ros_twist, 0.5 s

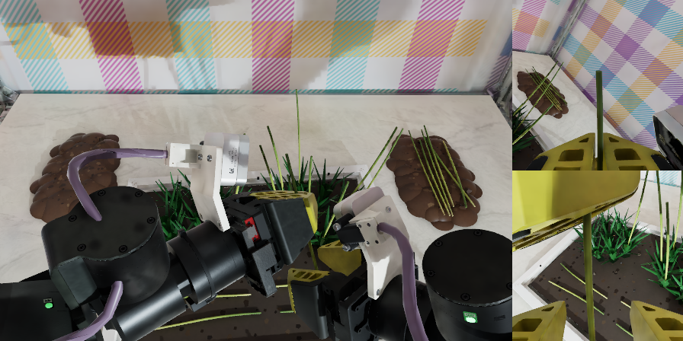R 183 -61 209, 65 64 -42, 64 -75 -15, 39. L 215 -50 275, 57 -82 -3, -66 -48 58, 4. Camera -30 -1 585, 68 -1 -73, -1 -100 0

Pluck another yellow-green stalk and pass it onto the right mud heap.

right_twist: {linear: {x: -0.001, y: 0.001, z: -0.002}, angular: {x: 0.00, y: 0.01, z: 0.01}}
right_gripper: {position: 0.040}
left_twist: {linear: {x: 0.000, y: 0.000, z: 0.000}, angular: {x: 0.00, y: 0.00, z: 0.00}}
left_gripper: {position: 0.000}
